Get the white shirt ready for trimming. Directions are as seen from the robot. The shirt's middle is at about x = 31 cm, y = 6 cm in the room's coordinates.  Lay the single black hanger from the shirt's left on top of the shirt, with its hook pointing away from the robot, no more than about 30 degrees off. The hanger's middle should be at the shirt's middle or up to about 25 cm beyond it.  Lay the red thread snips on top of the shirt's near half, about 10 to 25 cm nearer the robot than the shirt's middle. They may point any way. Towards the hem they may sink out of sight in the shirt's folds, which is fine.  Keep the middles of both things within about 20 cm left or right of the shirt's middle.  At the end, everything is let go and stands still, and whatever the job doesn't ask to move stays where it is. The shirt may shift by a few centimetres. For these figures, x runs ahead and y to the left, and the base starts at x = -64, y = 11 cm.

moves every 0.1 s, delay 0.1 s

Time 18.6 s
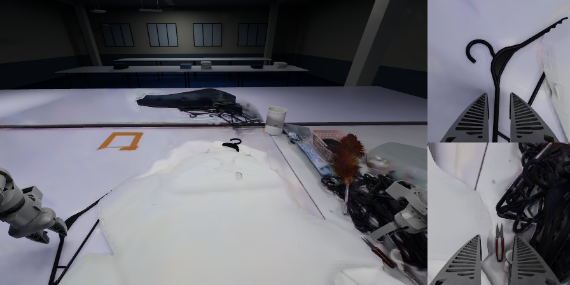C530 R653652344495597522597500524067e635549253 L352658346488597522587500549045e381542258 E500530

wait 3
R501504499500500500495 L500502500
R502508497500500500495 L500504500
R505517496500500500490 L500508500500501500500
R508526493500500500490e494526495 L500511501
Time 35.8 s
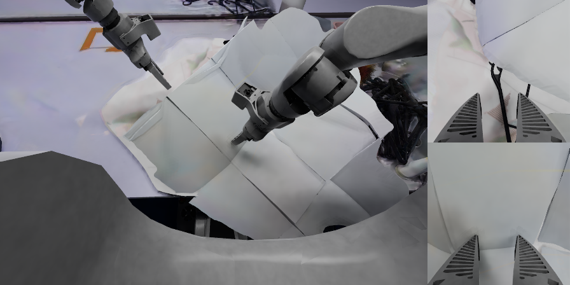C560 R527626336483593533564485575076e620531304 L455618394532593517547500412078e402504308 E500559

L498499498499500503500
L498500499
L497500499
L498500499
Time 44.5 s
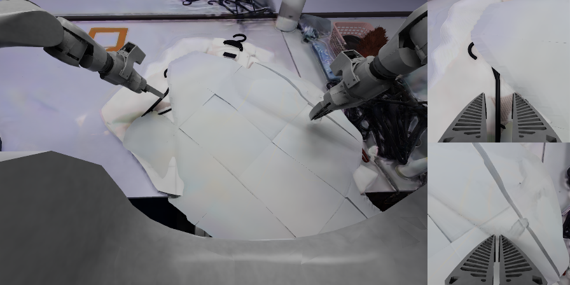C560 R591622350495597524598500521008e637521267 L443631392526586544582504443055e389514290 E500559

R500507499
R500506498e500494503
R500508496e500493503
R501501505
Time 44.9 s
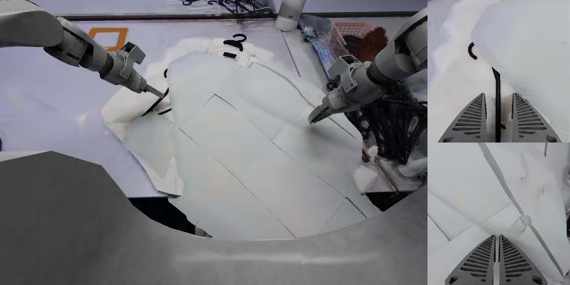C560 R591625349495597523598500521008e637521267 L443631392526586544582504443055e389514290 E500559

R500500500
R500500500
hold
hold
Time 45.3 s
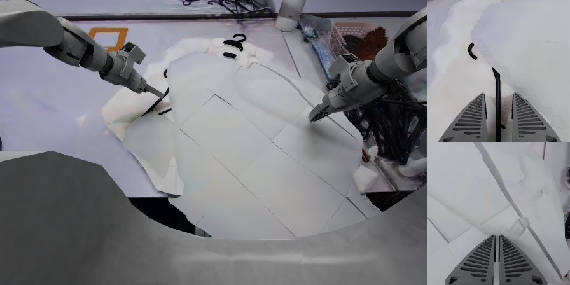C560 R591625350495597524598500521008e637520267 L443631392526586544582504443055e389514290 E500559

hold
R498501499
hold
hold
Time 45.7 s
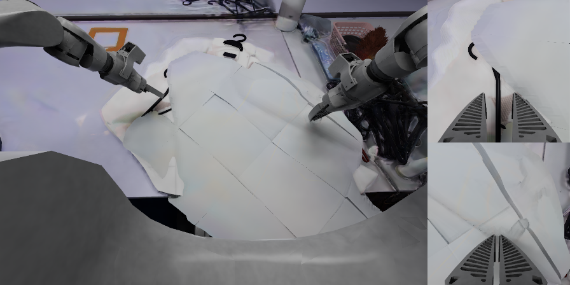C560 R591624351495597525598500521008e637519268 L443631392526586544582504443055e389514290 E500559

R500501498
R500501498
hold
R500503499
R500503499
R501502499
hold
R501508500
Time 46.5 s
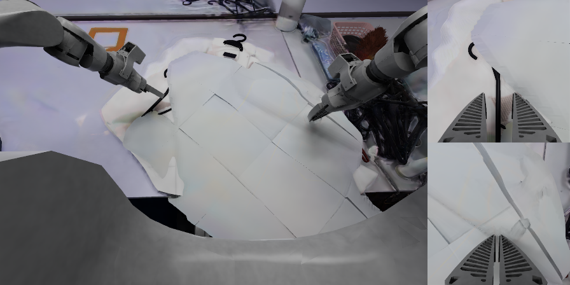C560 R591625351495597524598500521008e637519268 L443631392526586544582504443055e389514290 E500559

R501509499
R501508498
R501507499
R501507499
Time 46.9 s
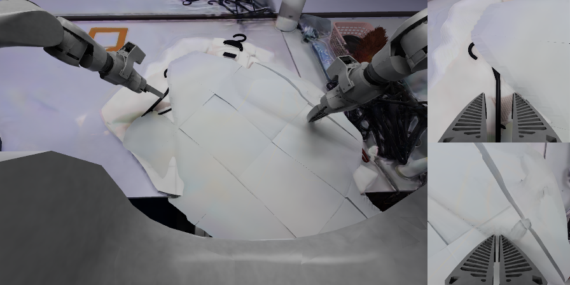C560 R591627351495597525598500521008e637519268 L443631392526586544582504443055e389514290 E500559

R502507498
R502505499
R501505499
R501506499
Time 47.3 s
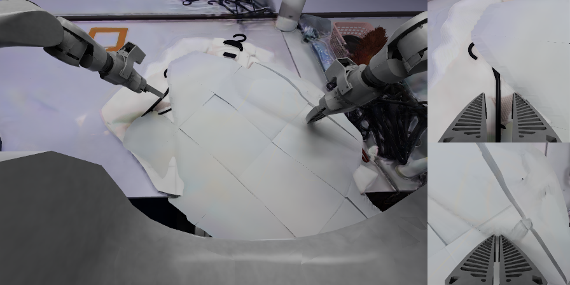C560 R591628351495597525598500521008e637519269 L443631392526586544582504443055e389514290 E500559

R502506498
R502505498
R501504498
R501504498
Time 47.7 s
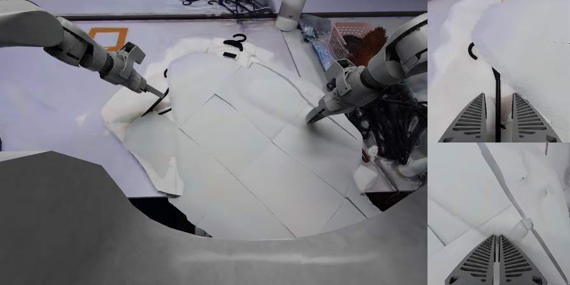C560 R591629351495597525598500521008e637519269 L443631392526586544582504443055e389514290 E500559

R501504498
R501504499
R502504499
R502503499
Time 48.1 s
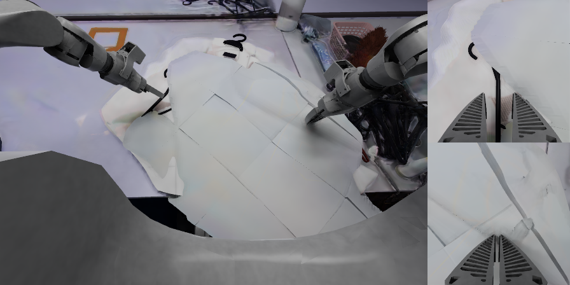C560 R591630351495597525598500521008e637519269 L443631392526586544582504443055e389514290 E500559

R501503499
R501503498
R501503499
R500503498
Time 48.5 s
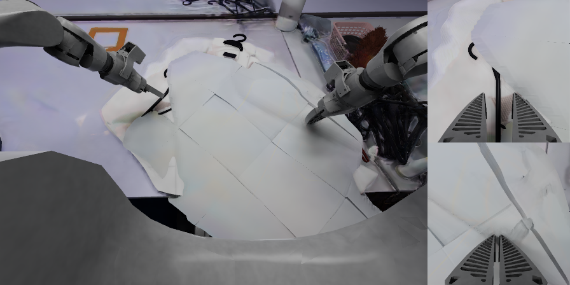C560 R591630351495597525598500521008e637519269 L443631392526586544582504443055e389514290 E500559

R500503499
R500502499
R500502499e500503496
R500502500
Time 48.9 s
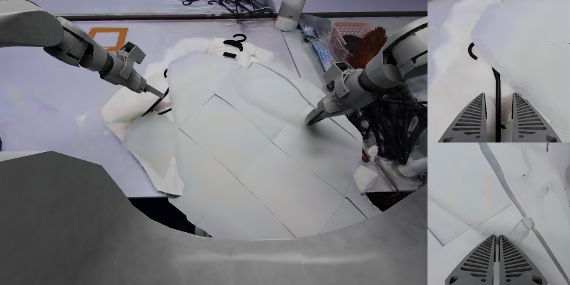C560 R591631351495597525598500521008e637519269 L443631392526586544582504443055e389514290 E500559

R501502499
R501501500
hold
R500501501 L500505501499500501491
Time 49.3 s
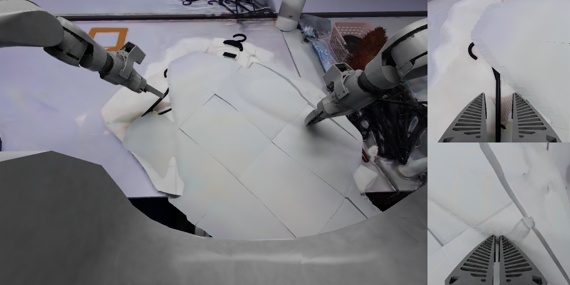C560 R591632351495597524598500521008e637520269 L443631392526586544582504443055e389514290 E500559

R500502500 L500511503498500501491
L500518503497500501485
R499500502 L501522502497500501490
R499501502 L500519501498500501492
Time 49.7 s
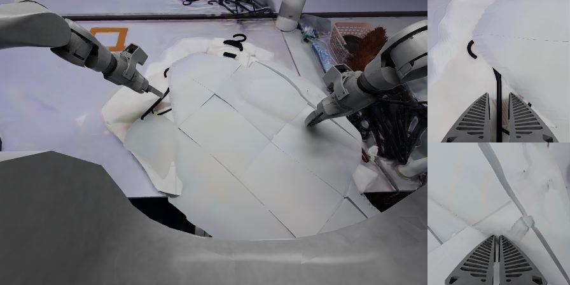C560 R591632350495597524598500521008e637520269 L443635394526587543582504443037e390515293 E500559

R499501502 L498518498
L497517495e502506504
R500501502 L496514494
R500502502 L495514491
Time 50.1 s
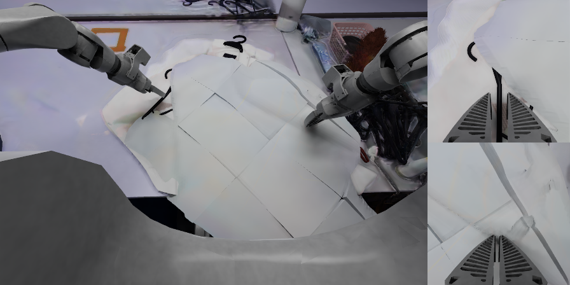C559 R589632348495597524598500521008e636520267 L442636393526586544583504444033e390516292 E500559

R500502502 L495512491
R500502501 L495512492
R500502501 L495512492
R500503501 L496512492
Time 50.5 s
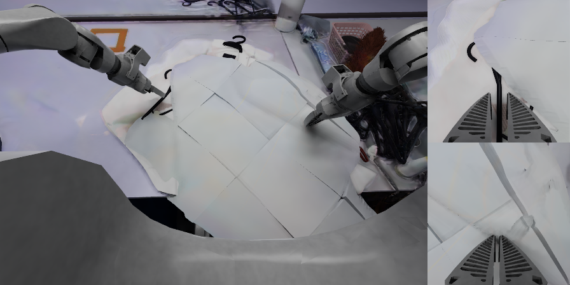C559 R590632348495597525598500521008e636519267 L442636393526586544583504444032e390516292 E500559

R500503501 L496512492
R500503501 L496512492 B501499506
R500500500 L500500500500500500500 B500500500
B500500500
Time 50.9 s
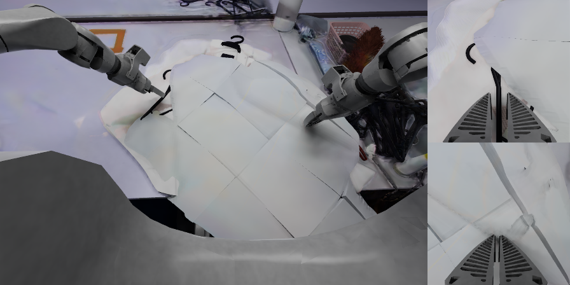C559 R590633348495597525598500521008e636520267 L442636394525586544583504444032e390516292 E500559

L499498497
L499497497
R500499502 L499499497
R500499502 L500501498
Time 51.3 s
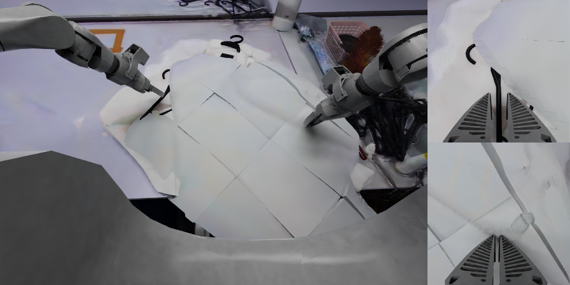C559 R590633347495597524598500521008e636520267 L441635393525586545583505444032e390516291 E500559

R500499502 L500501498
R500499502 L500501498
R500499502 L500502499
hold
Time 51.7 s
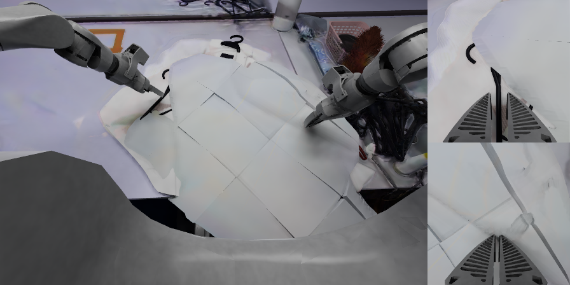C559 R589633348495597524598500521008e636520266 L441635392525586544583505444032e390516291 E500559

hold
hold
hold
L498502499498500501500
L496502498497500501500
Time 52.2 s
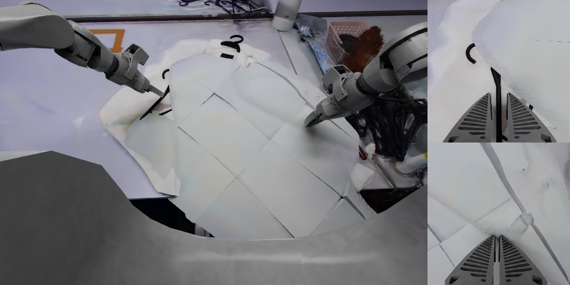C559 R590633348495597524598500521008e636520266 L441635392525586544583504444032e390515291 E500559

L490501496495499502500
L485502494494498503500
L485501495494498504500
L488501496494498503500
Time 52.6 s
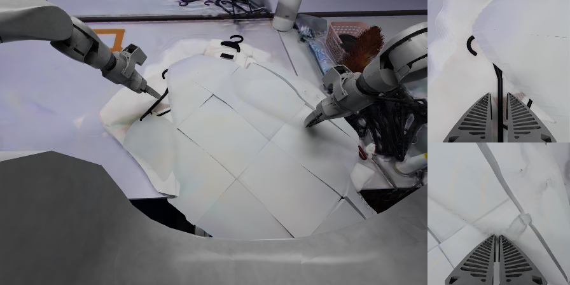C559 R590633348495597524598500521008e636520266 L437636389522590538583503445032e391514292 E500559

L492500499496499502500
L495500501
L497500502
L497501502
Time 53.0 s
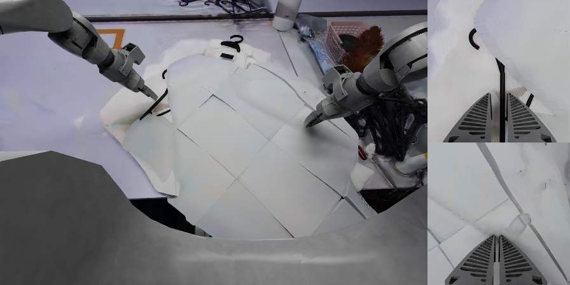C559 R590633348495597524598500521008e636520266 L435635388520592534584502446032e392513294 E500559

L498501502
L498501502
L498501502
L498501502
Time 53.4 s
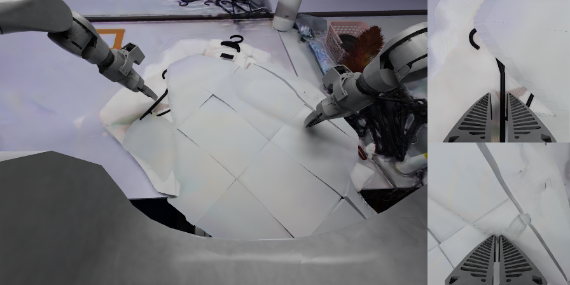C559 R590633348495597524598500521008e636520266 L435635388519592534584502446032e392513294 E500559

L499501502
hold
hold
hold
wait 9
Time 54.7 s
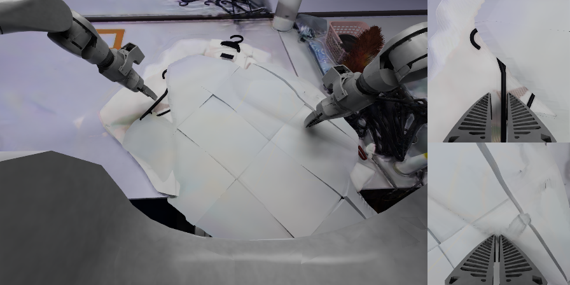C559 R590633348495597524598500521008e636520266 L434635388519592534584502446032e392513294 E500559

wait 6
L500503501
L500505502
L500506502
L501507501
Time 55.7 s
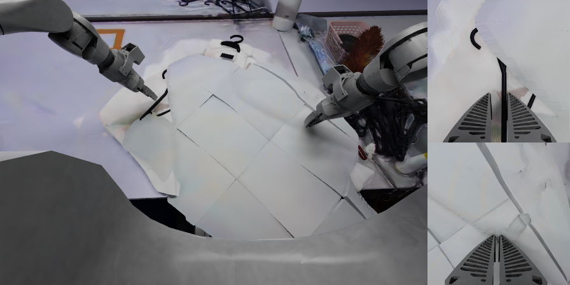C559 R590633348495597524598500521008e636520266 L434636388519592534584503446032e392514294 E500559

L502507500
L502507500
L500500500
L500500500
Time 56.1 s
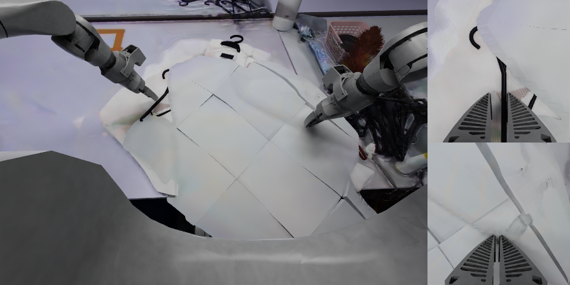C559 R590633348495597524598500521008e636520266 L435637389519592534584503446032e392514295 E500559

hold
L501502499
L501502499
L501502499
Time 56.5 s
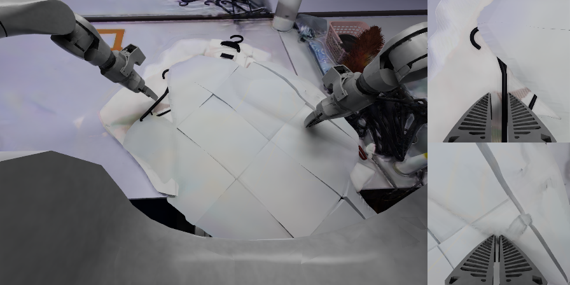C559 R590633348495597524598500521008e636520266 L435637389519592534584503446032e392514295 E500559

hold
L499501498
L497500496
L496500495
L496500497
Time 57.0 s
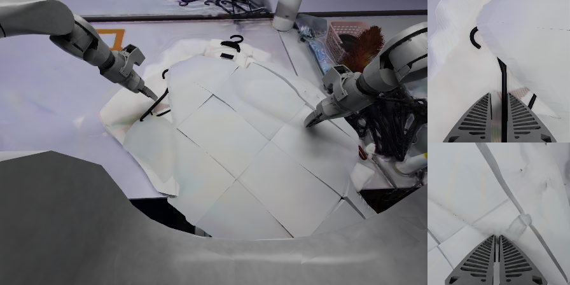C559 R590633348495597524598500521008e636520266 L434637388519592534584503446032e392514294 E500559

L496501500
L496501502
L495501502
L497503502
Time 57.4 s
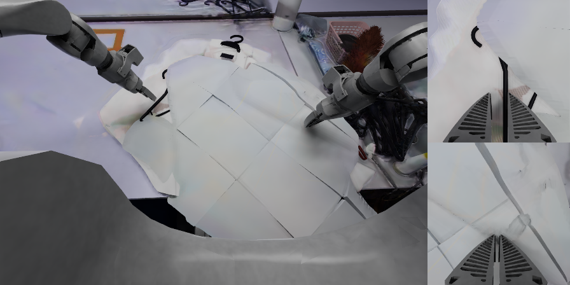C559 R590633348495597524598500521008e636520266 L433637388519592534584502446032e391514294 E500559

L498505502
L500506502
L500506501
L500505501
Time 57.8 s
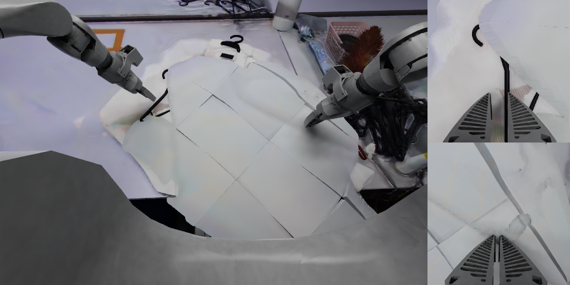C559 R590633348495597524598500521008e636520266 L432638388519592534584503446032e392514294 E500559

L500500500
L500500500
L500500500
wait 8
L499500500498499501493
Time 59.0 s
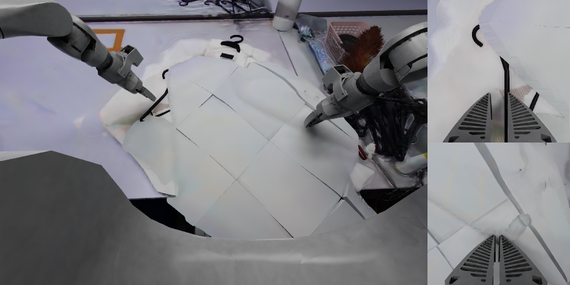C559 R590633348495597524598500521008e636520266 L432638388519592534584503446032e392514295 E500559

L499498500497498501493
L497495503493497503480
L495493504490495505484
L490492509492496503486
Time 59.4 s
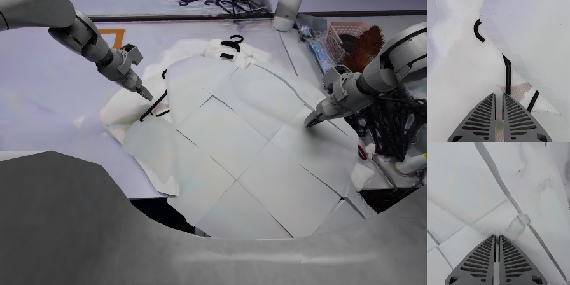C559 R590633348495597524598500521008e636520266 L431637387515595528586501449009e394513298 E500559

L483494513495498502500
L478498513
L481499512
L487500509
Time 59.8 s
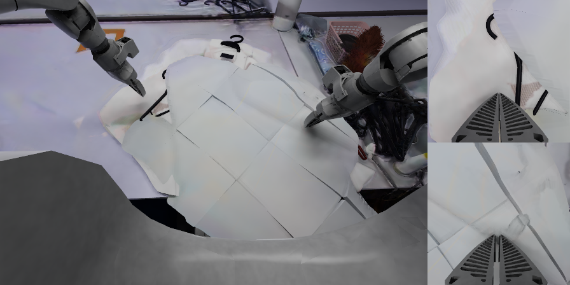C559 R590633348495597524598500521008e636520266 L424636390512597521587500451000e400511304 E500559

L493499508
L498500505
L500500504
L501500504
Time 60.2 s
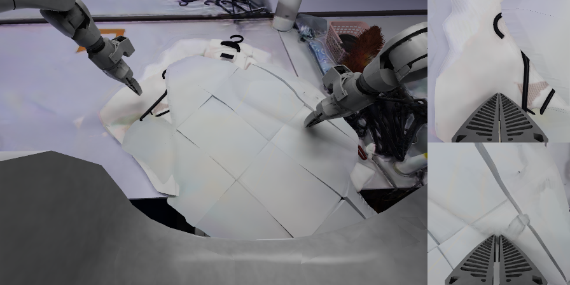C559 R590633348495597524598500521008e636520266 L421635392512597522587500451000e400511305 E500559

L501500503
L501500503
L501500503
L501500503
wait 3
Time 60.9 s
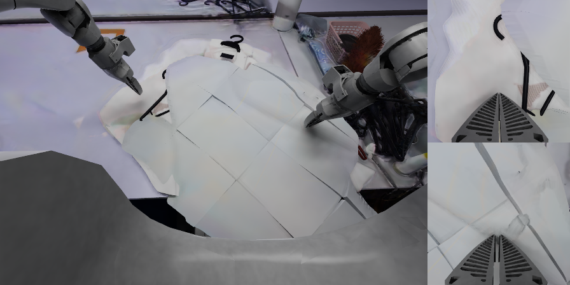C559 R590633348495597524598500521008e636520266 L421635393512597522587500451000e401511305 E500559

L500503501
L500505501
L500506500
L499507500
L499507500
